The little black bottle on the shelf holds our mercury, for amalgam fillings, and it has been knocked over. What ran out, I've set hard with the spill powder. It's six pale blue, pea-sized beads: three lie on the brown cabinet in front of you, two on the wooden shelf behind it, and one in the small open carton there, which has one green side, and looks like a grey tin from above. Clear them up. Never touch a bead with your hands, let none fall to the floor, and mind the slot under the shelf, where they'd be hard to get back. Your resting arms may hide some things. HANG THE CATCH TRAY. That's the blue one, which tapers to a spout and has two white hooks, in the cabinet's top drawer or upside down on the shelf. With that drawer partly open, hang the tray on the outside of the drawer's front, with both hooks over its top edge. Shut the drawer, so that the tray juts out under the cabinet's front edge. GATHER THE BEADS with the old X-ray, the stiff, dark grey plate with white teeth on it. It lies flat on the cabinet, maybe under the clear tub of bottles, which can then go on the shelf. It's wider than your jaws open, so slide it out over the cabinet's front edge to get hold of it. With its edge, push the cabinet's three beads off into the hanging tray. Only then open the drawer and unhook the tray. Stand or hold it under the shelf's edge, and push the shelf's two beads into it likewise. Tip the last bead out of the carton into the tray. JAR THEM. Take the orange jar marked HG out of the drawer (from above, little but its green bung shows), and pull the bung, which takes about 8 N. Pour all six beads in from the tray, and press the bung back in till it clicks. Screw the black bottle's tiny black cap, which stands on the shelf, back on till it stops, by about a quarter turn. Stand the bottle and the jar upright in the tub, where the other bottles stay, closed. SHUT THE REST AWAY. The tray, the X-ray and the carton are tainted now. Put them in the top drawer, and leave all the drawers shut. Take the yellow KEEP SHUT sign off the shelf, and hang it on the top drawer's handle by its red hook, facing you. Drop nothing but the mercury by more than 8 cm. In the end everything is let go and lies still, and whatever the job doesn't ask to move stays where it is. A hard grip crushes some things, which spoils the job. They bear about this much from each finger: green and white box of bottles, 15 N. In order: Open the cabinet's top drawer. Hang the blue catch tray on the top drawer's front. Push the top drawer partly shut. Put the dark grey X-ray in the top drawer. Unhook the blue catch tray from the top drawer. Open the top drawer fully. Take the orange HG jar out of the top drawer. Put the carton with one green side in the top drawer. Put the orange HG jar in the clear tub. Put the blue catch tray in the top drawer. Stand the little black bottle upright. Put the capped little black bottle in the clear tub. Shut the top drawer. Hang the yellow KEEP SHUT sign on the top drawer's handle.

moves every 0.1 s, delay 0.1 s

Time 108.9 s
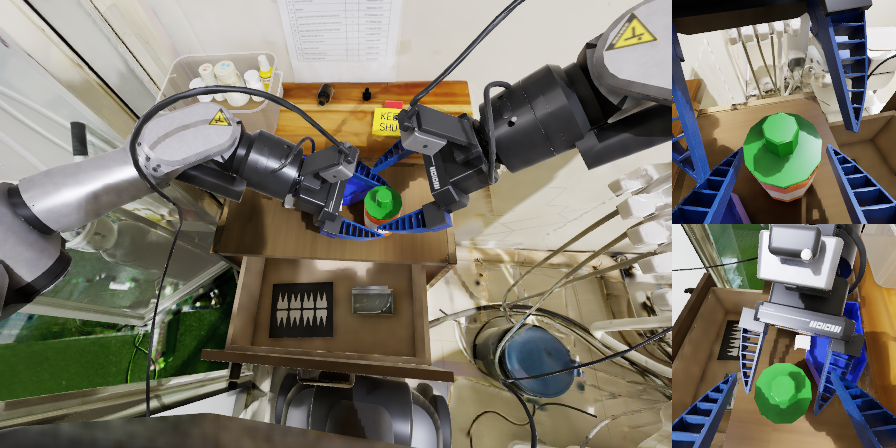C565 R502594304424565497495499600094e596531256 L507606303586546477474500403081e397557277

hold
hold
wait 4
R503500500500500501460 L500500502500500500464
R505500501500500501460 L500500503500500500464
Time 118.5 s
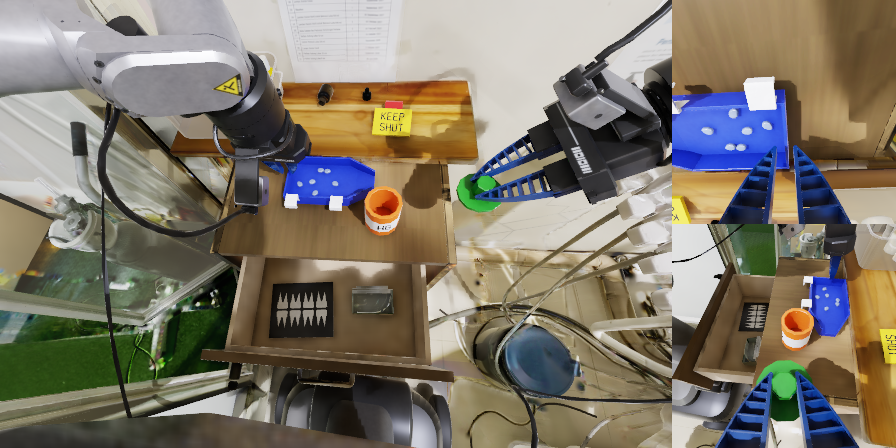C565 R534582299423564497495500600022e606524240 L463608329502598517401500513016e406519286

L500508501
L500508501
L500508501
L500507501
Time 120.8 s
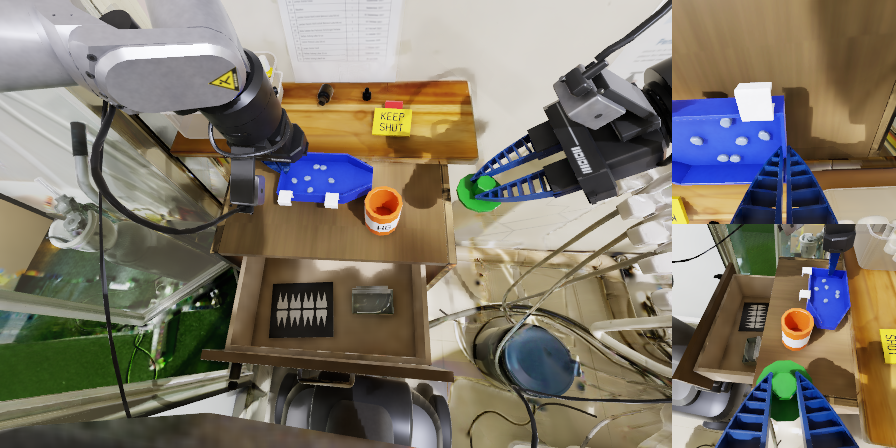C565 R534582299423564497495500600022e606524240 L461604328501599516401499515003e406517285

L516458515502516499498
L517477516502518500498
L518491514501519501498
L518493515501519500498
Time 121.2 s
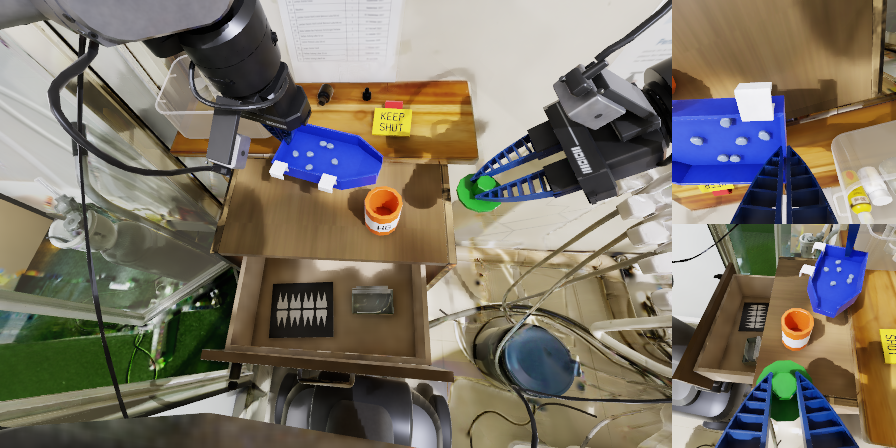C565 R534582299423564497495500600022e606524240 L467591333505598517408498539003e409513285

L517494514501519500498
L516495513501518500498
L517495513501518501498e519498505
L517495513501519501498e521497505
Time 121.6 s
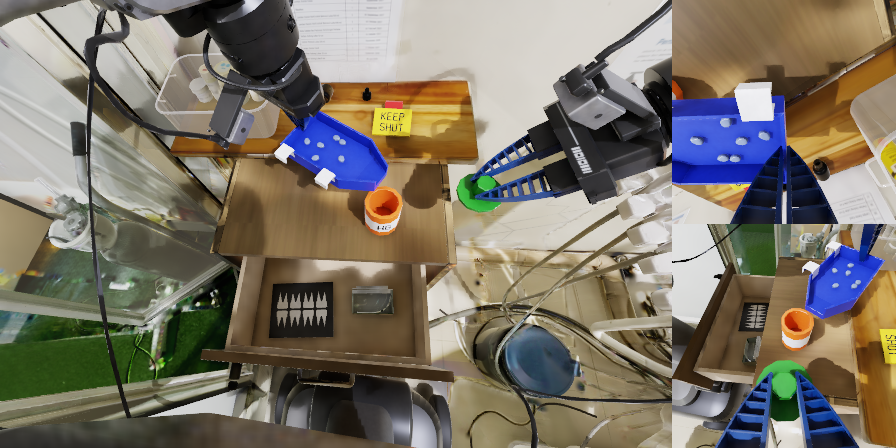C565 R534582299423564497495500600022e606524240 L474590338509598516423496564003e415515288

L516494513501517500498
L513495511501513500498
L511495509501511500498
L507496505500506500498
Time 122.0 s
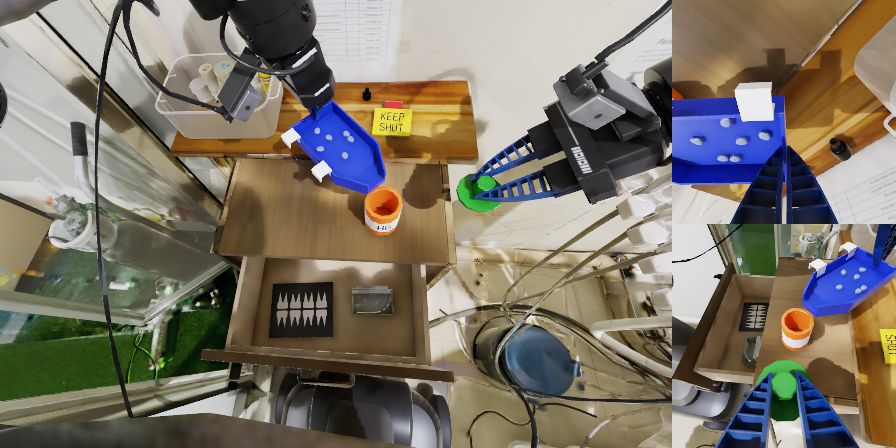C565 R534582299423564497495500600022e606524240 L480589343511598515441494580003e422515290

L506496501502503501498
L507496500504504502498
L509495499504505502498e507487497
L508496500504504503498e508486497
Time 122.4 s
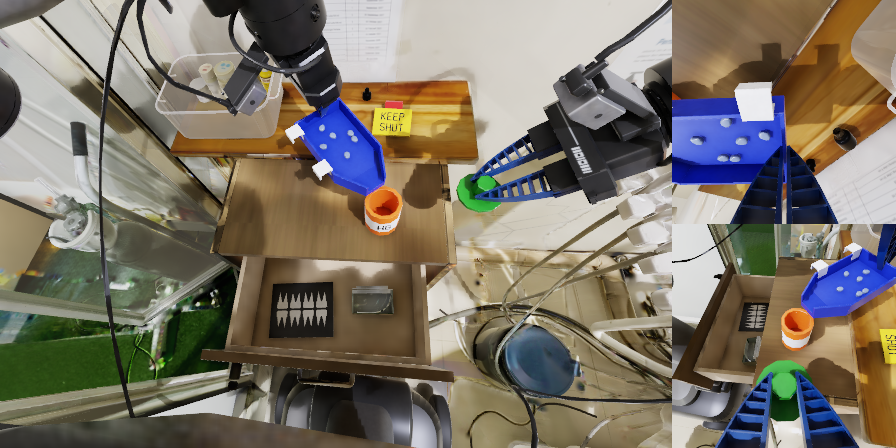C565 R534582299423564497495500600022e606524240 L482588343510598517446491584003e425515290

L507495500505504503498
L507496499504504502498
L504496500502502501498
L502497500
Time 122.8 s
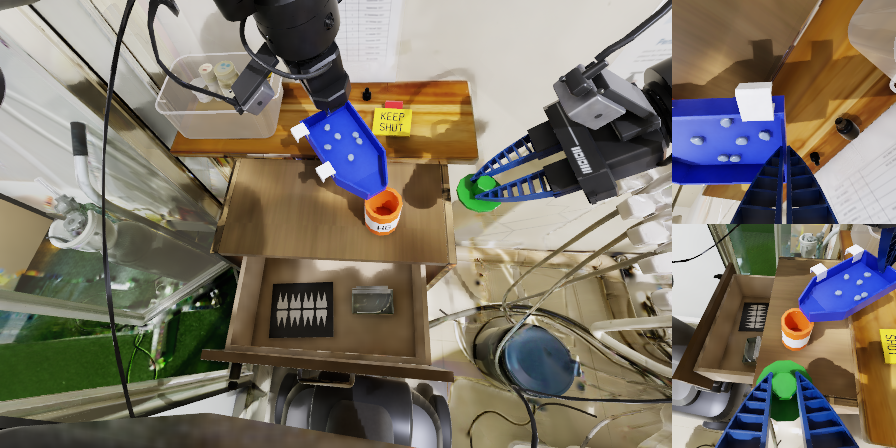C565 R534582299423564497495500600022e606524240 L485588343508597522451485586003e427512289

L501497500
L500497501
L501497501
L501497501
L500497501
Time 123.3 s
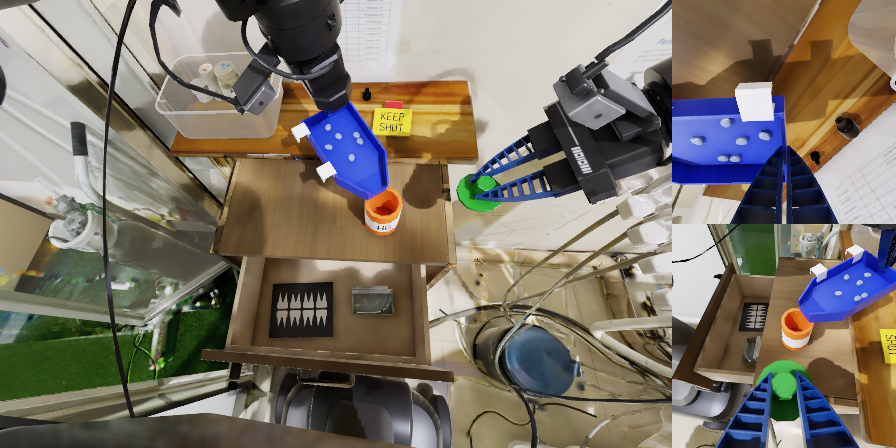C565 R534582299423564497495500600022e606524240 L485588343508597522451484586003e427511289

L500498500
hold
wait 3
L501497499503501502498
L502494498506501504498
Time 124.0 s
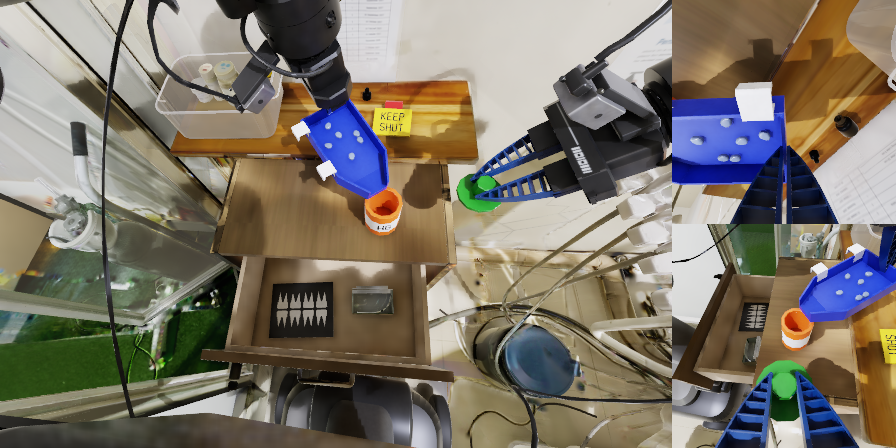C565 R534582299423564497495500600022e606524240 L485587343507597523451483586003e427511289

L503493498507500504498
L502494498506500504498
L501495498505500503498
L501495498504500503498
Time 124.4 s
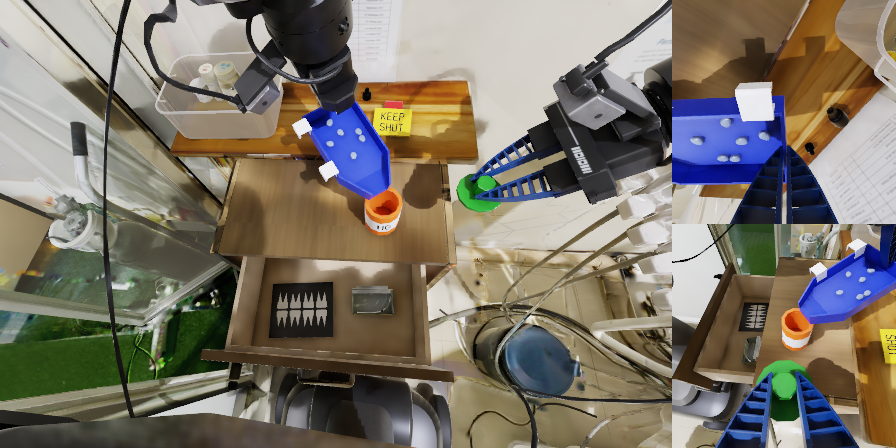C565 R534582299423564497495500600022e606524240 L486584343503595532452474584003e428507288

L500496498503501503498
L500496498503501502498
L501496498504500502498
L500496499504500503498
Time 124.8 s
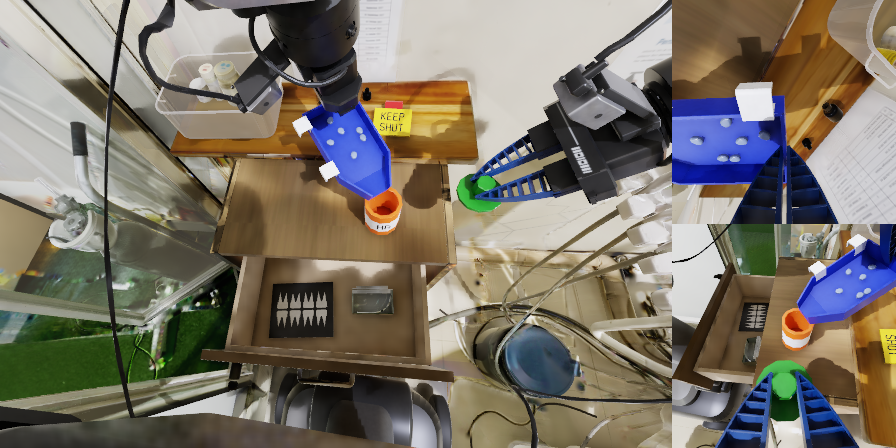C565 R534582299423564497495500600022e606524240 L487582342501593536454469583003e429505287

L500496499503500503498
L500496498503500503498
L501496498504500502498
L501496497504500502498e501500500
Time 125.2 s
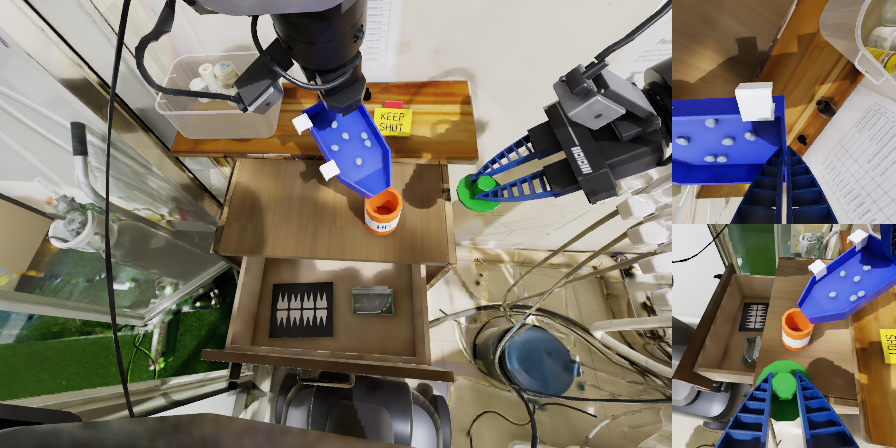C565 R534582299423564497495500600022e606524240 L487580341497591541454462580003e430503286

L500496497503500503498e501501501
L501497497503501503498
L502497497503501502498
L502497496503500502498
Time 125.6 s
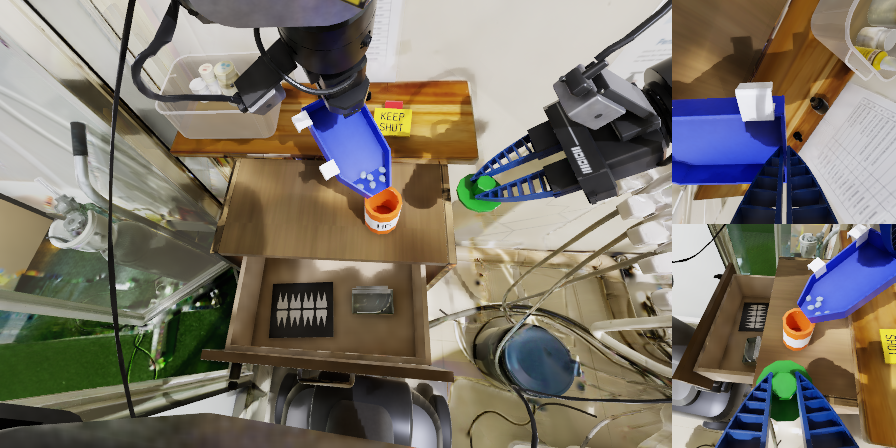C565 R534582299423564497495500600022e606524240 L487577340495589546456457578003e431502286

L501497497503500503498
L502496497503501503498
L501496497504500502498
L501495497504500502498
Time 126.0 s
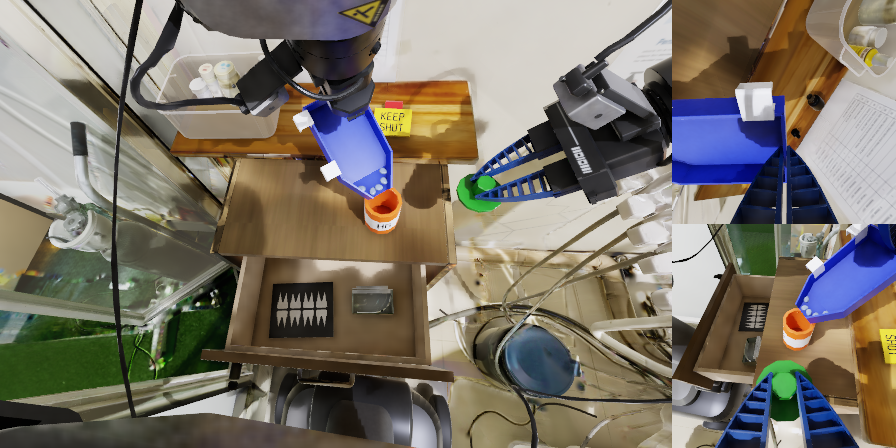C565 R534582299423564497495500600022e606524240 L488576339492586550457452576003e432501285

L502494495505500504498
L503492495506500505498
L505492494507501505498
L504492494507500504498
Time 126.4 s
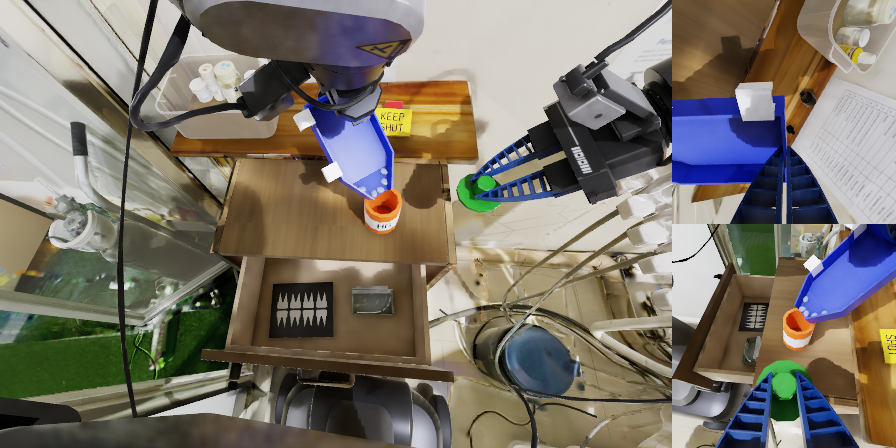C565 R534582299423564497495500600022e606524240 L489573337488582556459444572003e435498284

L504492493506501504498e509498498
L504492493506501504498e510498498
L505492493506500504498
L505492493507500505498
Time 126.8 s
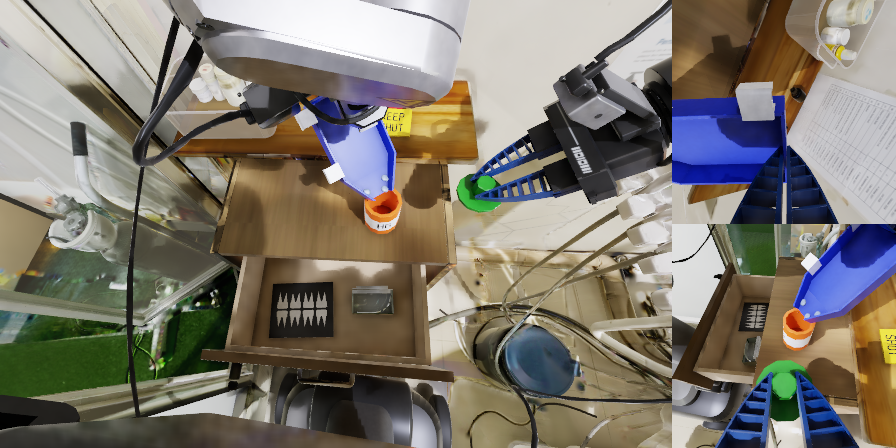C565 R534582299423564497495500600022e606524240 L490569335484575564462436567003e439497283

L502495496504500503498
L501500498
hold
hold
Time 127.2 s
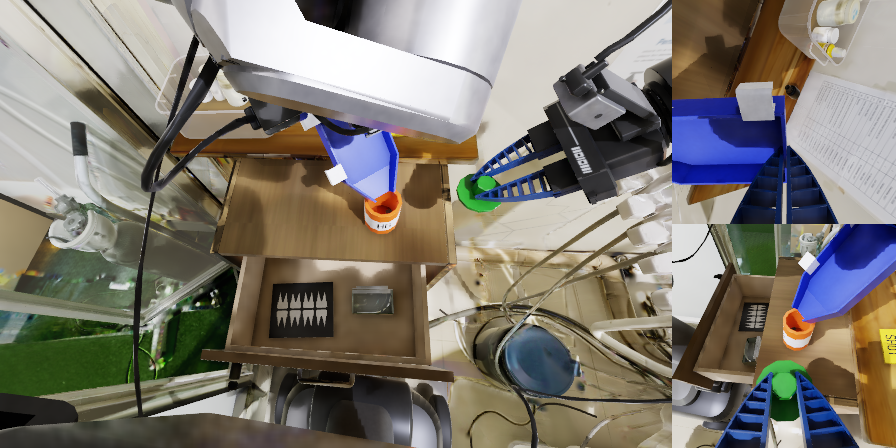C565 R534582299423564497495500600022e606524240 L492567333482572567464432564003e442495281

hold
hold
hold
hold
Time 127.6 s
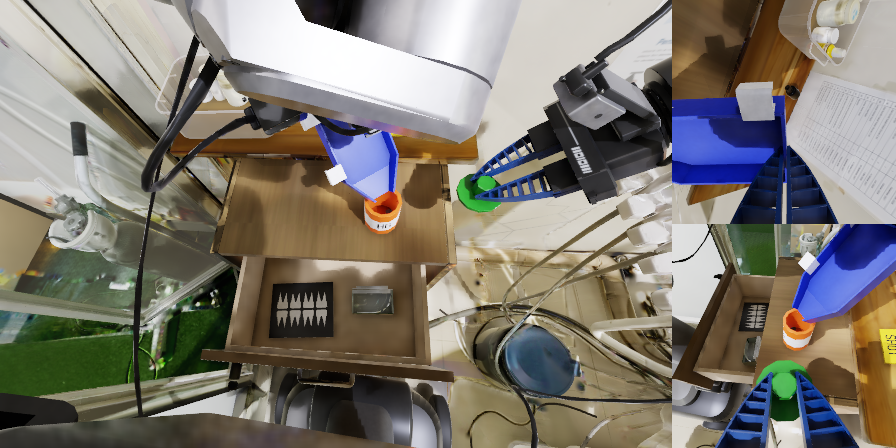C565 R534582299423564497495500600022e606524240 L491567333482572567464432564003e442495281

hold
hold
hold
hold
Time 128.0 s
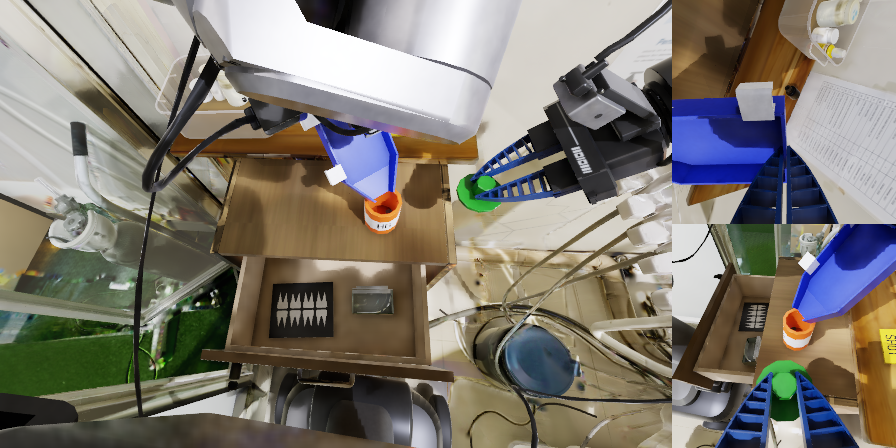C565 R534582299423564497495500600022e606524240 L491567333482572567464432564003e442495281

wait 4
L489497499495495496498
L478495498490489493498
L474498491490486491498
L475505480491486491498
